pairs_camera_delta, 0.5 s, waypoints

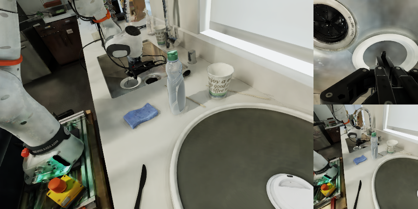R -139 -179 988, -10 45 89, -81 48 -33, 9. Camera 415, -18 -72 -67

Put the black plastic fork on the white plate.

position x=+10 y=+17 z=+26 rotation rx=-0.5 ry=+1.4 rz=-0.6 grip=-9
